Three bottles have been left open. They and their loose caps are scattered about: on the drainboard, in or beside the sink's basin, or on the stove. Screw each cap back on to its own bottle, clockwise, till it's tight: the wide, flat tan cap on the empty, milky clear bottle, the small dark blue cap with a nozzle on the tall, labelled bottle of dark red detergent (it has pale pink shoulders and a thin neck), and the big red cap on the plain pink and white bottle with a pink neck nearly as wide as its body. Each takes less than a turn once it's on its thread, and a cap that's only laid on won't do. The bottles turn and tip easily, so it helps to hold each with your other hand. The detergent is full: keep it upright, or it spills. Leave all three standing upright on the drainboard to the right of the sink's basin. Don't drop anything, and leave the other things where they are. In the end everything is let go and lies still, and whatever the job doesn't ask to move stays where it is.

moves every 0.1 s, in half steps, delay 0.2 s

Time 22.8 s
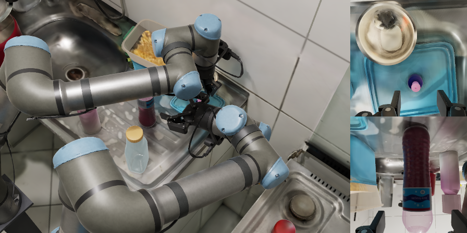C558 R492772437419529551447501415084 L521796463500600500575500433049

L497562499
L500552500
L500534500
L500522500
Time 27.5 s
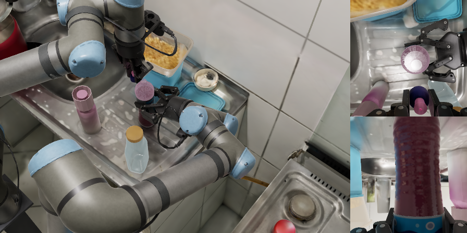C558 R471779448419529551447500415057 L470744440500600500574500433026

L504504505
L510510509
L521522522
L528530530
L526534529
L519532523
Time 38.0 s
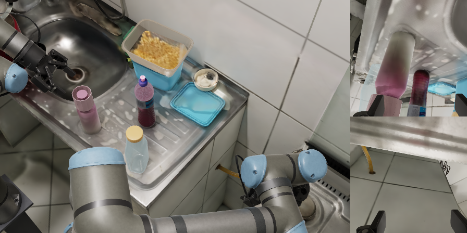C558 R558804378473595517453502412083 L416778453575559470527513595087

R600544413480498469500 L489514466512512481500
R584538428484498474500 L496506484505504492500
R569532440486498480500 L500504494
R543522460491498486500
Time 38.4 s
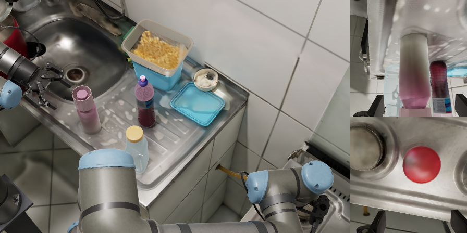C558 R578812361494600504454501411083 L414781446580550468537500593087

R528514472493500492500
R510508488
R504506494
hold
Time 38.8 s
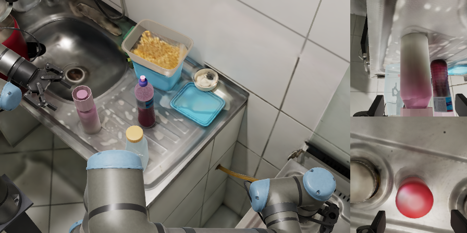C558 R583814356499600500455500411083 L414781446581550468537500593087

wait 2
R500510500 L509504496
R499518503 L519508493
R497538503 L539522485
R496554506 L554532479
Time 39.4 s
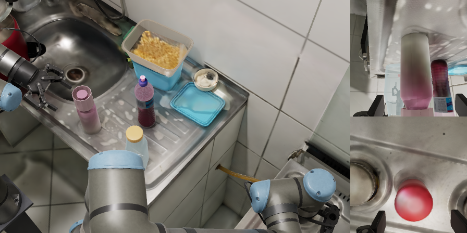C558 R583816356499600500454500411083 L416781445581550468537500593087

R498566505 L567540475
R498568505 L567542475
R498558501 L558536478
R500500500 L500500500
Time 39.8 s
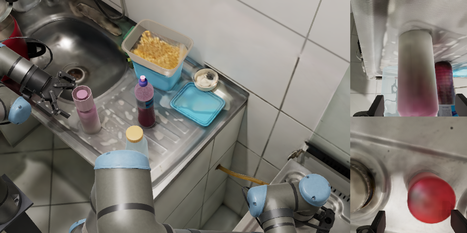C558 R583825357500600500454500411084 L427787441581550468537500593087

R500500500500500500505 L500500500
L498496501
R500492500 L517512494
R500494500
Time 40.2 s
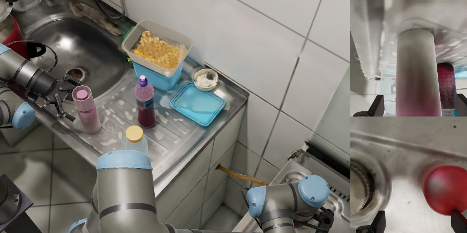C558 R583825357500600500454500411087 L430789440580550468537500593087

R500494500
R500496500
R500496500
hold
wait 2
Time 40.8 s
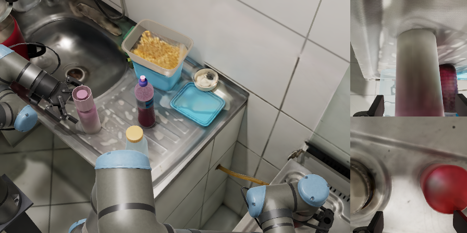C558 R583824357500600500454500411087 L429789440580550468537500593087

hold
R502494495 L504502499
R502488489 L506504498
R506480470 L512508493
R507478457 L514512492
R512488446 L514512492
R511500444 L509510496
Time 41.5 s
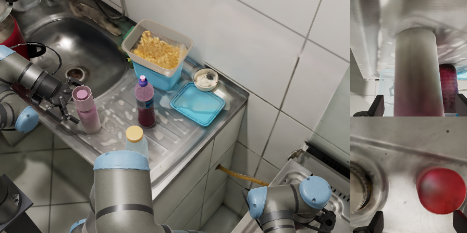C558 R584821351500600500454500411087 L432791439581550468537500593087

R509524460 L505506496500500500460
R503542475 L501504497500500500460
R502554493 L499502498500500500460
R499556496 L500502500500500500460
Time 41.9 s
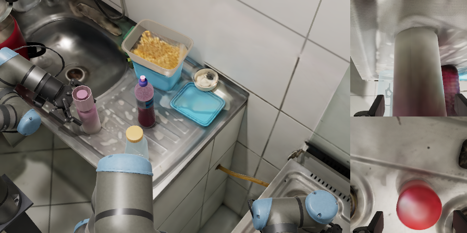C558 R585824345501600500454500411087 L433791439581550468537500593071

R498540501 L500502500500500500460
R498528501 L500502500500500500460
R498512501501498502460 L500502500500500500460
R498510501501498502460 L500502500
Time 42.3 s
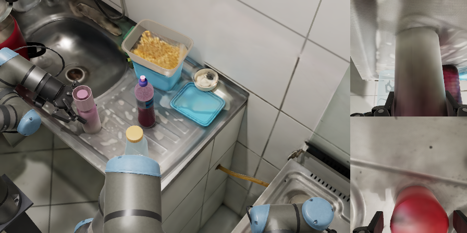C558 R585831344501600500454500411086 L433791439581549468537500593060

R498504501500500500460 L497502499
R500504500500500500460
R497500499500500500460
R497504499500500500460
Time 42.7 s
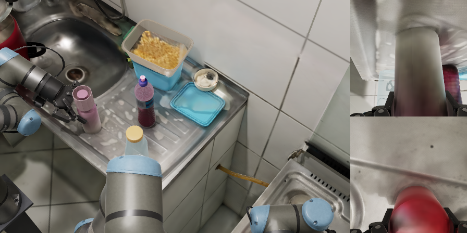C558 R585831344500600500455500411064 L433791439581549468537500593060

R496500500500500500460
hold
hold
hold
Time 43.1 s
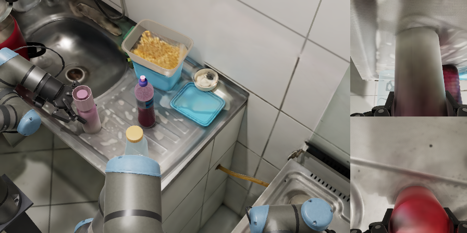C558 R585831344501600500455500411064 L433791439581549468537500593060

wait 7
R498492501
R496482501
R482464509501490502490
R471450515500482500490
R445432529500468500490
R427422538500460500490
R403416549500448500490
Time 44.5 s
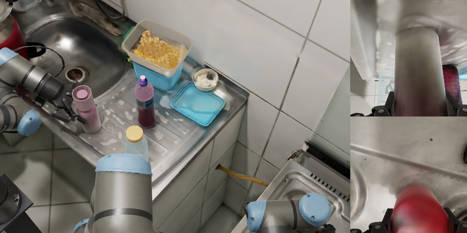C558 R580823347500600500464500407064 L433791439581549468537500593060

R396416554500442500490
R389418557500440500490
R389418557500440500490
R386418556500440500490
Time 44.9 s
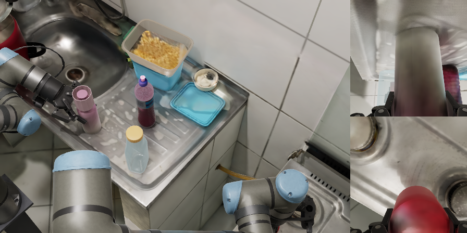C558 R559805358500600500503500400064 L433791439581549468537500593060

R387418558500438500490
R389418557498438501490
R391416556500438500490
R391414556500438500490
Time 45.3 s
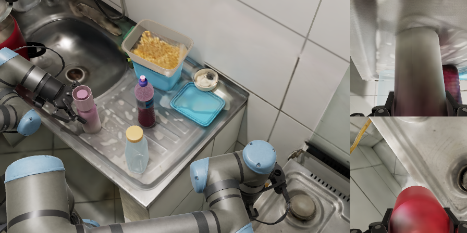C558 R538791368500600500541500409064 L433791439581549468537500593060

R389416557500440500490
R390416559500440500490
R389416557500440500490
R389416557500438500490
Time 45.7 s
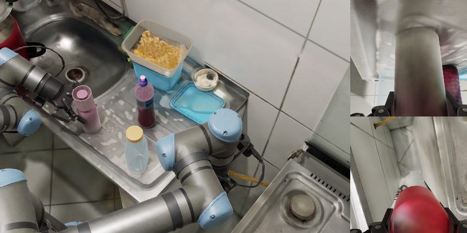C558 R517775379500600500573500431064 L433791439581549468537500593060

R389416557500438500490
R389416557500438500490
R389416557500440500490
R386426560500442500490
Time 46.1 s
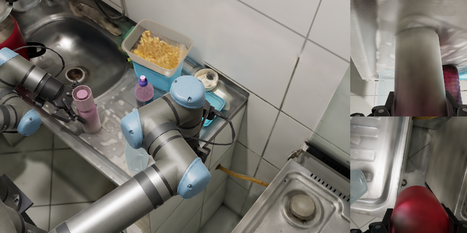C558 R497760389500600500594500465064 L433791439581549468537500593060

R385436563500444500490
R383452570500448500490
R382460572500450500490
R380474579498452501490
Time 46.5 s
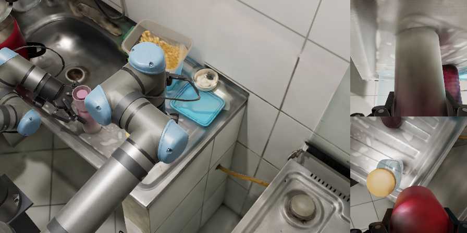C558 R475748401500600500600500499064 L433791439581549468537500593060

R377480583498452501490
R381490586498450501490
R383492587500448500490
R403496577500452500490
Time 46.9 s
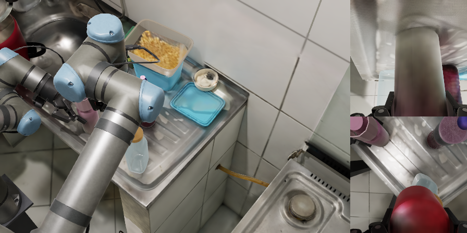C558 R456745414500600500597500526064 L433791439581549468537500593060

R419496567500458500490
R447498546500472500490
R463500531500480500490
R484502515500492500490
